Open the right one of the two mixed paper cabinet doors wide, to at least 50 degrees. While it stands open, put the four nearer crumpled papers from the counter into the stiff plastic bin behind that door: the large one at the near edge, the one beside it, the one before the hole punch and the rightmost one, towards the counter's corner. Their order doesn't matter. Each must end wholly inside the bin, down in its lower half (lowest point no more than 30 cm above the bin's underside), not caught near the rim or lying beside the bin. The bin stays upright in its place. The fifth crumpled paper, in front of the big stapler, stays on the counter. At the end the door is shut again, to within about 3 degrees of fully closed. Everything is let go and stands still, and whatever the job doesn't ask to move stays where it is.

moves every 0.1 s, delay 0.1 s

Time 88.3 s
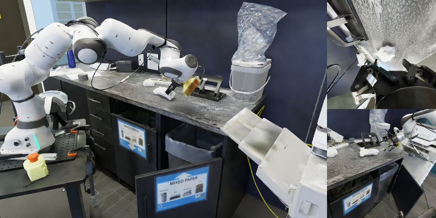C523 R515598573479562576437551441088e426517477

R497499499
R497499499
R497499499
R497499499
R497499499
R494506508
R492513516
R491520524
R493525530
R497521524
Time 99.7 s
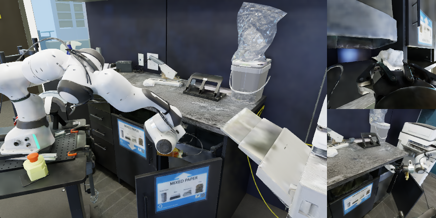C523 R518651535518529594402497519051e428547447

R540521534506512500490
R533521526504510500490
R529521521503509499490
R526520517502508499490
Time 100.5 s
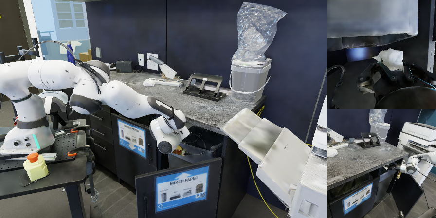C523 R531653550532519593406490534051e431560456

R513520508499503498490
R512520507499504498490
R511520507499504498490
R509519506498503498490e503513519
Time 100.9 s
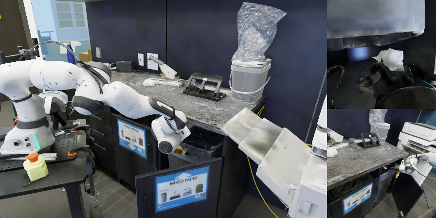C523 R533654552533518593407490535051e431562459

R508518505498503498490e502511517
R506517503497502497490
R504516502497500497490
R503515500497500497490
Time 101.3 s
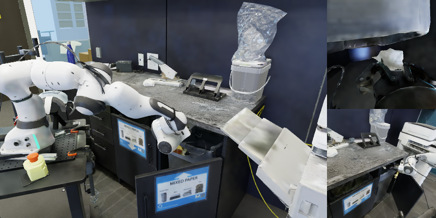C523 R534655553536518592408489538051e432563461

R502515499497500498490
R501513501
R501509502
R501505502
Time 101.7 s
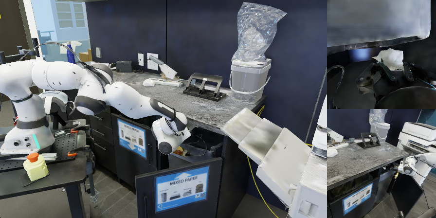C523 R535658553536520591408492538051e432564463

R501502501
hold
R500498499
R500498499
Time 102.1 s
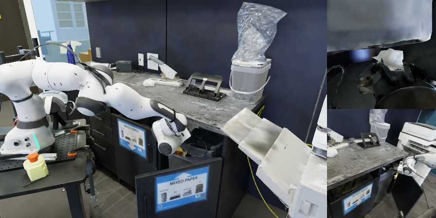C523 R535659554536520591408492538051e432565464

R499498499
R499498500
R498498500
R498499500
R499499499
R499499499
R499499499501500500538
R499499499501500500538
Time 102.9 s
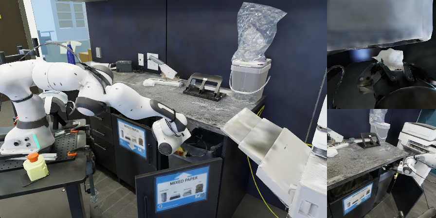C523 R535659554536519591408492538050e432565464

R499499500500500500538
R498500500500500500530
R498500501500500500520
R498500501500500500511
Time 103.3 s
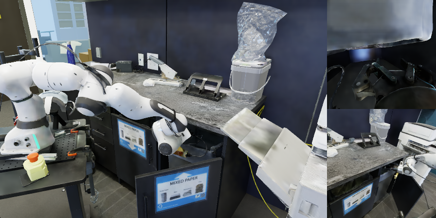C523 R535658553536519591408492538082e432565464

hold
hold
hold
hold
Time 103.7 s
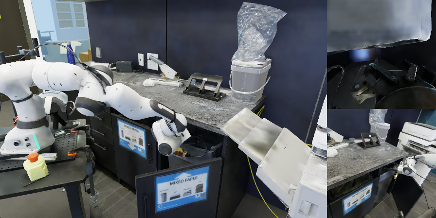C523 R535659553536519591408492538088e432565463

hold
hold
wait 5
R498497485497498501500
R495493471494496501500
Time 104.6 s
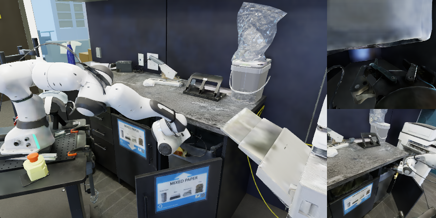C523 R535658553536519591408492538088e432564462

R492491461492494501500
R488488453489492502500
R484486452488490503500
R481484453488489504500
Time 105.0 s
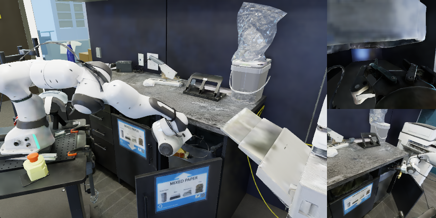C523 R536656543535524591407496537088e431559458

R482487466490490504500
R481489466490491505500
R480491465490490505500
R480493461489490505500
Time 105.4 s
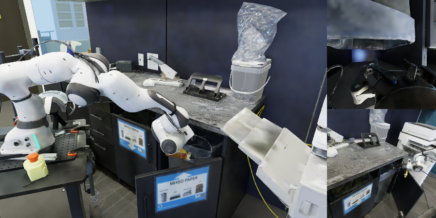C523 R533653530530532590405499531088e430550454

R481494455489490504500
R481495452490491504500
R481496451490491504500
R483497465493493504500
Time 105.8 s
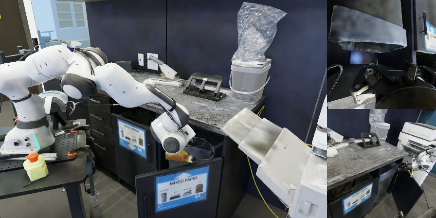C523 R530652517524541588403502525088e429544451

R484498466493493505500
R484500465492493505500
R483502460491492505500
R486500468493493504500
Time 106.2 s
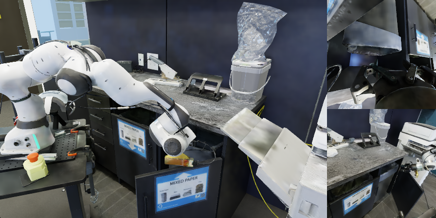C523 R527652505519547586402503520088e427540448

R487499466493494504500
R487499463493493504500
R486501458492493504500
R489499467493494504500
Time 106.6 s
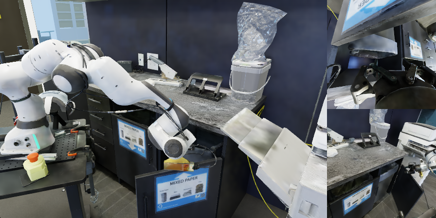C523 R524653494515553584401504516088e426538446

R491499465493494504500
R490500463493494504500
R489501458492493504500
R492500467493494504500
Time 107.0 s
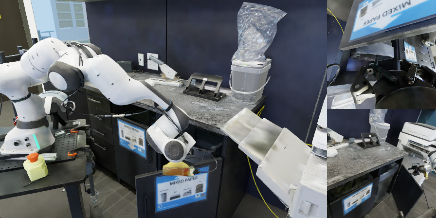C523 R521655483512558581401504511088e425537444

R491500465493494504500
R491502463493494504500
R489503458492493504500
R492502466493495504500
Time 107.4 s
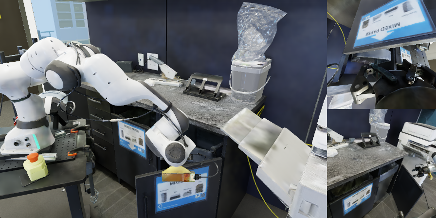C523 R518656472508563577400504507088e424536443

R491504465493495503500
R489507464492494503500
R487510460491493503500
R490507470493493503500
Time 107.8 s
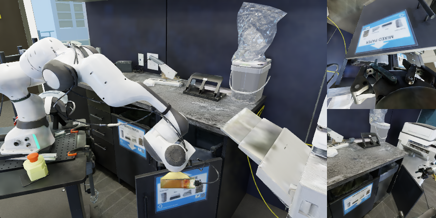C523 R514658459504569572400503503088e423537441

R489514472493493502500
R487521473493493502500
R486528472492492502500
R484536474492492502500
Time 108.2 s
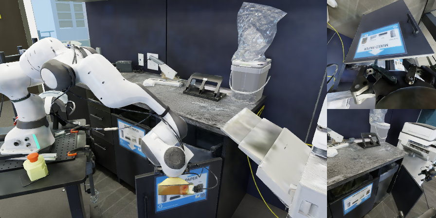C523 R510661452501573568400502499088e423537440

R485542477492492501500
R485546479492493501500
R492537485493494501500
R494525500494496501500
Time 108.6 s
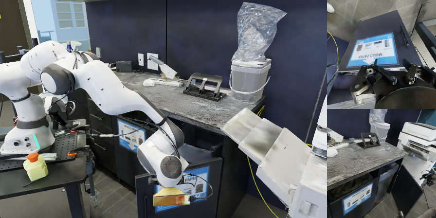C523 R504671445497576564400501494088e423541439

R495513514495496500500
R494506525496497500500
R490502533497497500500
R487498540497501500500
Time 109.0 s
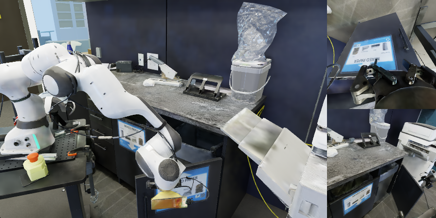C523 R501677448495578562400500492088e424542440

R485494545498504500500
R488492533498504500500
R487490536499505501500
R487491540499506501500
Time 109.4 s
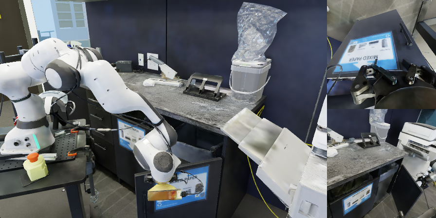C523 R498678459498579562400500495088e424537443

R491492531499505500500
R492492537499505500500
R493492541499506500500
R494492546499507500500
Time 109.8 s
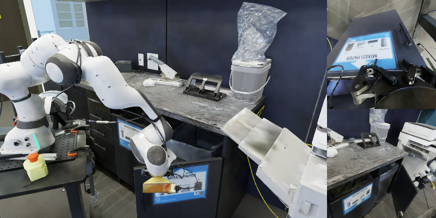C523 R495678469501578562400500502088e424532445

R496492551499508500500
R498492553499508500500
R500492553498508501500
R503493552498508501500
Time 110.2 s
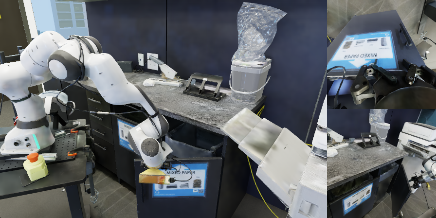C523 R494678482507578562401500510088e425529448

R506493551499508501500e504494514
R508493549499509501500e504497513
R511493549499510501500
R514495549500512501500
